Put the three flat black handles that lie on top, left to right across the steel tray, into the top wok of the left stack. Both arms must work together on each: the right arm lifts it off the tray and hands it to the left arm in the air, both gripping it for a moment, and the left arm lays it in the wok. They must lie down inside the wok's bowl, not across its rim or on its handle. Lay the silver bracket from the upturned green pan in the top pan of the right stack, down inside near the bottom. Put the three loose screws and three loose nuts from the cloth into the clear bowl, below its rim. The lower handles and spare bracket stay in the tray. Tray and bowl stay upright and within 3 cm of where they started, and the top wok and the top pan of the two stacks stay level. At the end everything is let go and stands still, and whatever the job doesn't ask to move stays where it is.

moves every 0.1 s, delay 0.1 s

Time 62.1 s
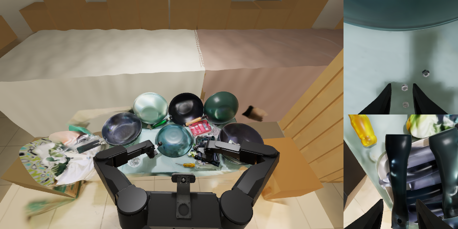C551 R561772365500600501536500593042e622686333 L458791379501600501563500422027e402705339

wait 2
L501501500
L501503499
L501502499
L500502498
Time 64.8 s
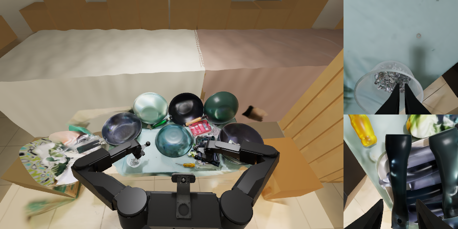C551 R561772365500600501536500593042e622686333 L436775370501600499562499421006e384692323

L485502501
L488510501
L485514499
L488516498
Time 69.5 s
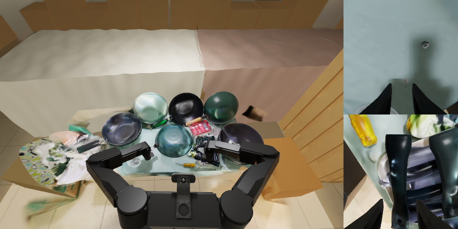C551 R561772365500600501536500593042e622686333 L453788374502600502563500422026e395702334

L500512496
L499510496
L499507495
L499505496
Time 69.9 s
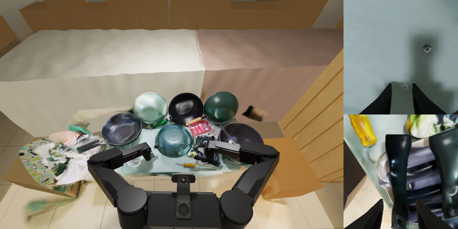C551 R561772365500600501536500593042e622686333 L453790374502600502562500422026e396704334

L499504496
L499504496
L499504496
L499504496
L499503496
L500501498
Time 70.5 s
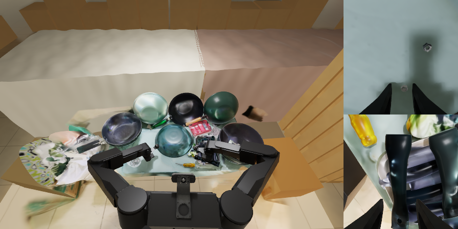C551 R561772365500600501536500593042e622686333 L452791373501600501562500422026e396704334

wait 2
L500501499
hold
L500501499500500500473
L500501500500500500473
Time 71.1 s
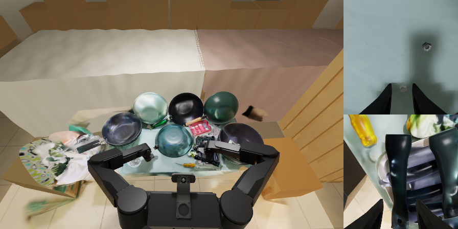C551 R561772365500600501536500593042e622686333 L452792373501600501562500422019e396704334

L500500500500500500488
L500500500500500500494
L500500500500500500494
L500500500500500500494
L500485500
L500470500
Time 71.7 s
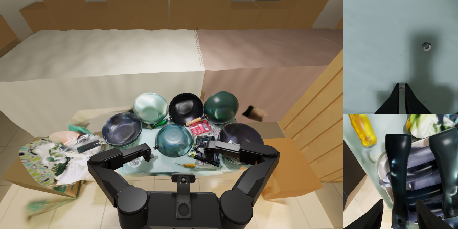C551 R561772365500600501536500593042e622686333 L452792373501600500562500422007e395703334

L500453502
L495441506504500499494
L485455504504499498494
L478474498502499498494
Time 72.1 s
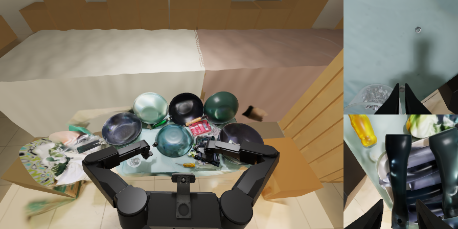C551 R561772365500600501536500593042e622686333 L450777372500600500562500422007e391697331

L468488495500497500494
L468492495501497499494
L468494497501497499494
L467497497501497500494
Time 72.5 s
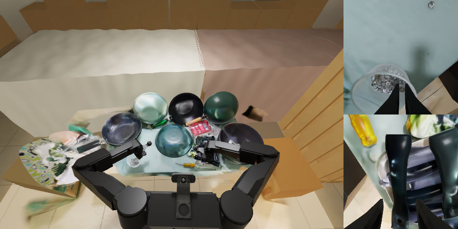C551 R561772365500600501536500593042e622686333 L439774369501600500563500422007e384692324

L479498500501497500494
L484507500500497501494
L488514500
L486517498
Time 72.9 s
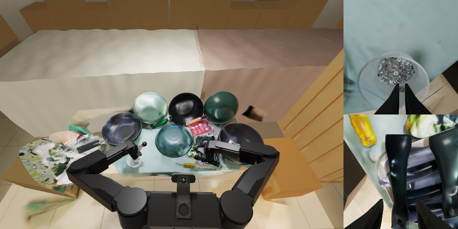C551 R561772365500600501536500593042e622686333 L432775369501600501565500424007e381691319

L490510499
L494508501
L497509502
L496511500
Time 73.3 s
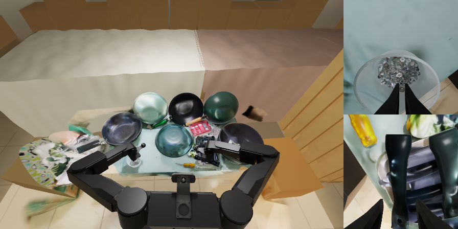C551 R561772365500600501536500593042e622686333 L429779369501600501565500424007e381692319

L499509500
L499508501
L499508501
L498508501
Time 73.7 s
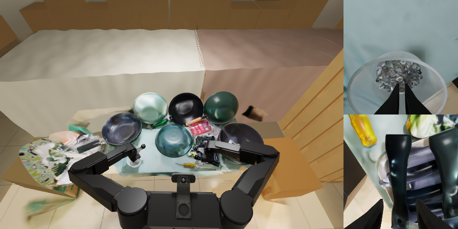C551 R561772365500600501536500593042e622686333 L429783368501600501565500424007e382693320

L499506501
L499504501
L499502501
hold
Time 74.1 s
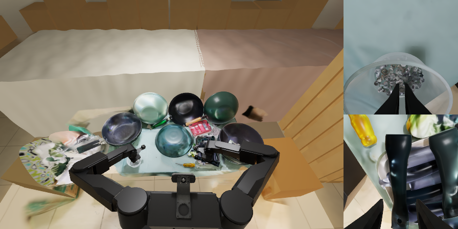C551 R561772365500600501536500593042e622686333 L428785368501600501566500425007e382694320

hold
hold
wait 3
L501499501500500500517
L501498501500500500517
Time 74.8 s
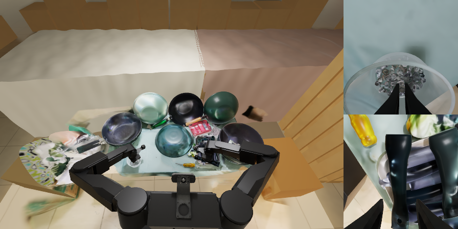C551 R561772365500600501536500593042e622686333 L428785369501600501566500425008e382694320

L502482501501500499513
L503466501
L516460506503499498500
L525463513505499497500
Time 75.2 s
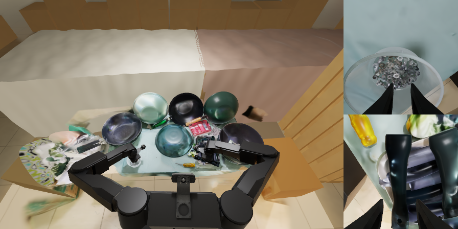C551 R561772365500600501536500593042e622686333 L429780368499600499566500425022e382693320

L536479509504501495500
L541489510504501495500
L542495509504501495500
L539499508504501495500
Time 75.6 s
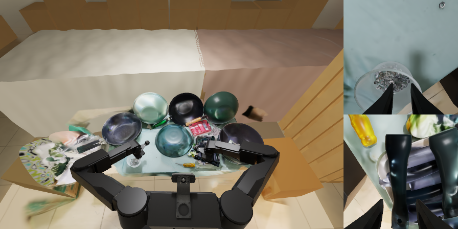C551 R561772365500600501536500593042e622686333 L440774372503600504568501427022e384693323

L537504506503501496500
L535509504501501497500
L534513505501501497500
L531515507502500497500e517523513
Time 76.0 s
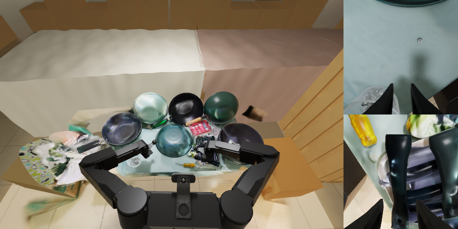C551 R561772365500600501536500593042e622686333 L454777374508599508568500427022e390698330

L525518506501499498506e516523510
L521516505501498498506
L514510507
L509509505
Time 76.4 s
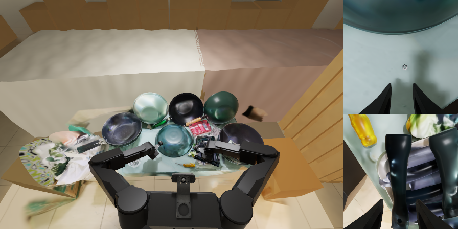C551 R561772365500600501536500593042e622686333 L464783376510599510568500427027e397706334

L505512504
L503512502
L502510501
L500505501
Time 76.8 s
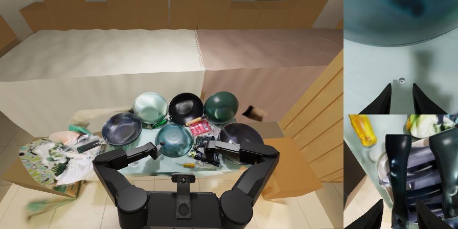C551 R561772365500600501536500593042e622686333 L467787377511599510569500427027e400708336

L500504501
L500506501
L500508500
L500507500
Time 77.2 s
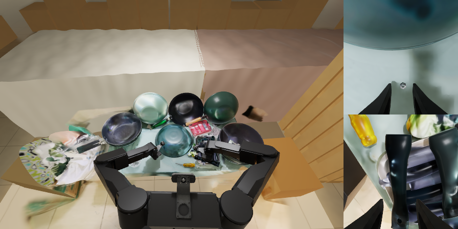C551 R561772365500600501536500593042e622686333 L467789378511599511569500427027e401709337

L499505500
L500503501
L500502499
hold
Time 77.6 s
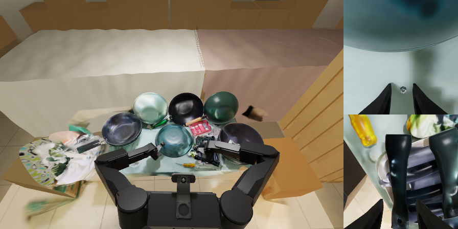C551 R561772365500600501536500593042e622686333 L467791378510599511569500428027e402710337

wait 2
R500501499500499500500 L500501500
R500503499 L499502500
R501505499500498500500 L499501500500500499472
R501507498500497500500 L500501500500500499472
R502508499 L495486498500499500487
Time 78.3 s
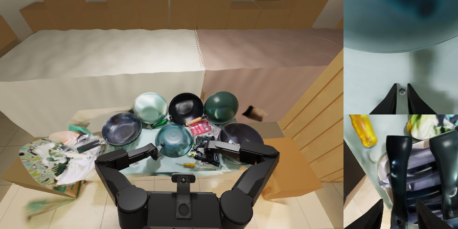C551 R561773365499600502534499594042e622686333 L468792378511599511569500427010e401710336

R502508498 L491471495500500500494
R501508497 L494472498501501499494
R500509496 L486470503501503500494
R500509496 L479471499499505501494
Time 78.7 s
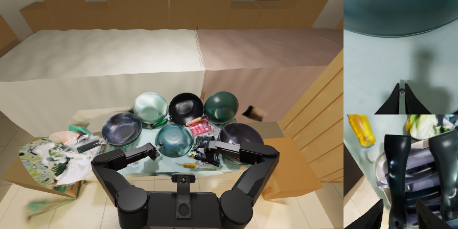C551 R561773365499600502533498594042e622687333 L464787375509599508568500426006e398707334

R501510497 L471469497500505502494
R501510497 L467471497500505503494
R501510497 L470476496499505502494
R500510497 L471479496499505502494
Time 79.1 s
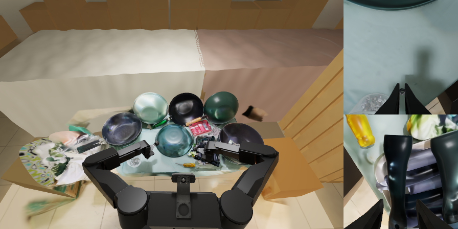C551 R561775365499600502533498594042e622688333 L453778373506600505561500421006e391699330

R501510497 L467484494499504502494
R501510497 L465487494500503501494
R501510496 L463492495500503502494
R501510496 L463495496499503503494
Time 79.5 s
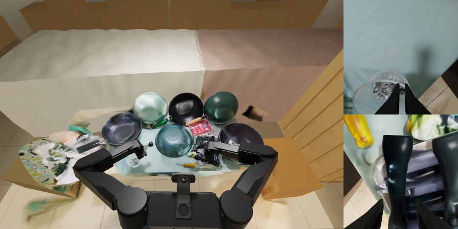C551 R561777365499600502533498594042e621688334 L441774370504600501554499416006e385694324

R501508496 L475495501
R501508497 L481503504
R501508498 L484509503502500500494
R500509497 L482513499500500501494
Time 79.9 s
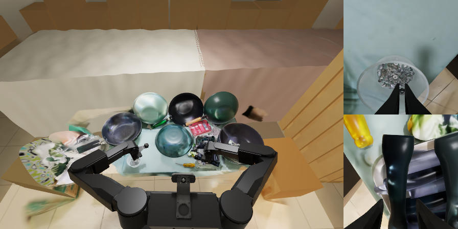C551 R561778365499600502533498594042e621689334 L434775369503600501551500414006e382692320

R501508497 L485515497
R501507496 L491514498
R501507497 L496511499
R501507496 L496508500
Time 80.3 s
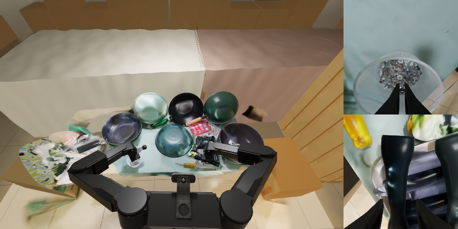C551 R561778366499600502533498594042e621689334 L429780369501600501551500414006e382693320

R501507496 L499507500
R501507496 L499507501
R500505498 L500508501e501508499
R500503499 L499508500e501508499
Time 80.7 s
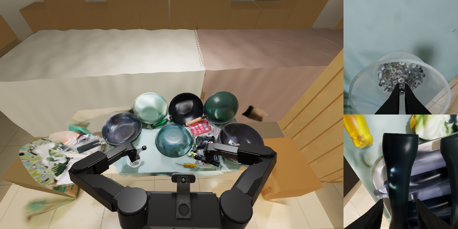C551 R561780365499600501533499594042e621690334 L428783369501600501552500414006e382694320

L501504501
L500498504
L501497504
L501497504
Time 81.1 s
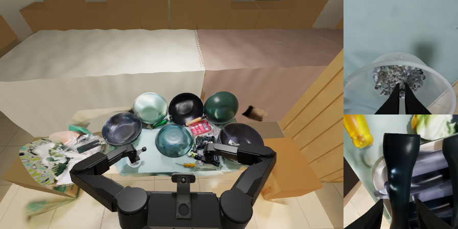C551 R561780365499600501533499594042e620690334 L428786368501600500552500414006e382696320

L501498503
L500498503
L500498502
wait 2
R500500500500500500460 L500498501500500500517
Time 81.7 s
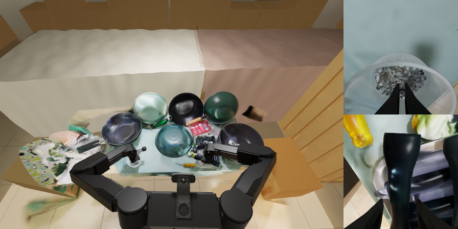C551 R561780364499600501533499594042e620691334 L428785368501600500552500414006e382696320

R500500501500500500460 L500497501500500500517
R499485501500500500473 L500481501503502501514
R498471501500500500473 L500465501506504503500
R490458505501500502473 L505446502510506503500
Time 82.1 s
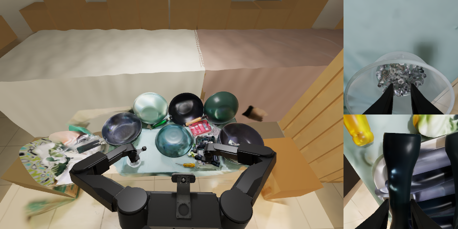C551 R561780363501600499533501594028e620690334 L428782369499600502550502414022e382694319

R483449512503499503490 L507440501511507503500
R477458519504496505490 L513454502513510504500
R472471519504494507490 L515470502515511506500
R467482517502494508490 L518483497513512506506
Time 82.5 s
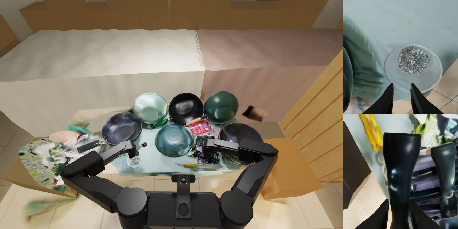C551 R555768365498600498530503595028e620685335 L430763372493598521541522411022e378687314

R469484521502495507490 L517485498513512506506
R471485523503496506490 L517487499513511505507
R470485523503496506490 L519488499513511506505
R469484521502496507490 L521491497512512506506
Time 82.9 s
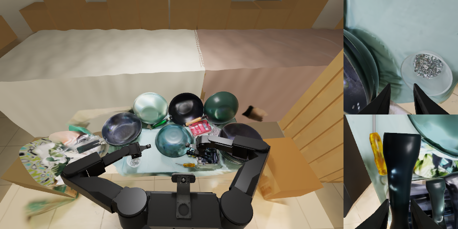C551 R543766369489599497521506598028e613686341 L435756375488589544524545414030e378687314

R470484522502496507490e483503510 L523493497512512506500
R471484522502496506490e483504510 L524495497512512506505
R470488521501497507490 L525497495511512506500
R470494515500496507490 L523497495511512506505
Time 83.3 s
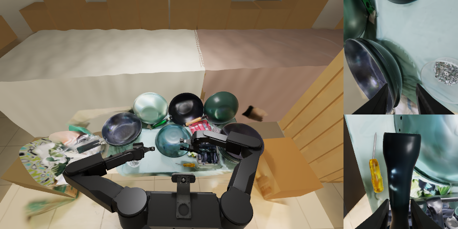C551 R532762377481598497513505599028e606686346 L441751378487575565506566425036e379689316

R470494515500496506490 L523497496511512506500
R470491516500496506490 L522497496510511506506
R469491517500497507490 L523497496510511506505
R470490517500497507490 L522497497511512506506e505514505
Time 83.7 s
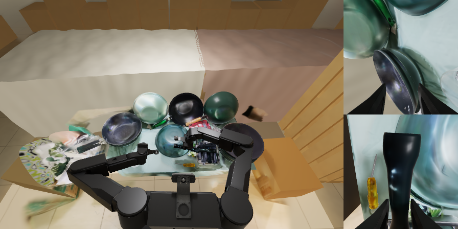C551 R520761382473596495505507600028e596688350 L449746380491558581488580441042e382692319

R471491517500496506490 L521498496511512506500e505515504
R470492517500496506490 L520498497511510506505
R469491517500497507490e475508507 L521495500512511506500
R470491517500497507490e475508506 L520500499511511506505
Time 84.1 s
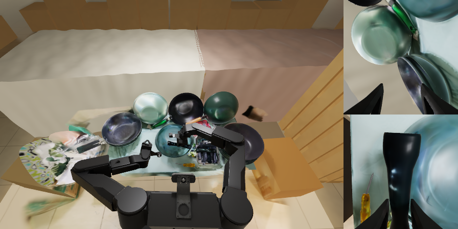C551 R508759387466594492496507600028e586689354 L456741382499537593472589464048e384696322

R471492516500497507490 L515503499510510507500
R471490515500498505490 L515504502509509507505
R470487513500498505490 L514504506509508506500
R472484509501499504490 L515509512504504503500
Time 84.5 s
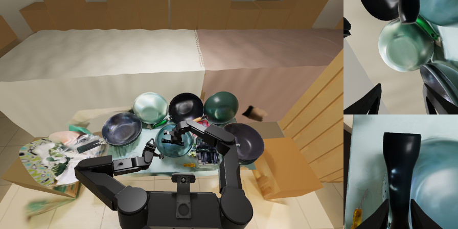C551 R497758391460591488489508599028e575691357 L464738384511518598460591487054e386698325

R476483508 L512513515
R481483504 L513510516
R489484506 L505505509
R490483505 L502504509
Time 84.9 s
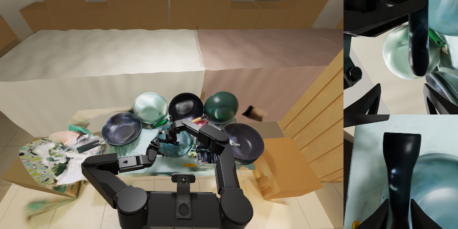C551 R488756392458590487488509599028e568691358 L469741389513517598458590490054e391701330

R490482507 L502504510
R488480506 L504504511
R487479504 L505503509
R485478502502499502490 L506503507e504506502
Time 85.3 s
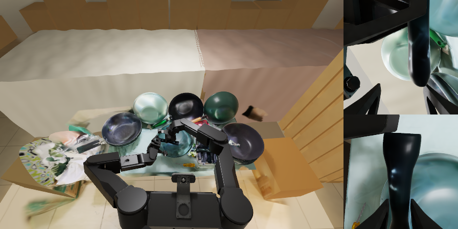C551 R488757393460591488491509599028e566691358 L470742393512517598458590490054e393702331

R482477499502498503490 L506503506e504506502
R479477496502496504490e492494501 L507504505
R478478493501495504490 L509507504
R476479491501496505490 L508507502
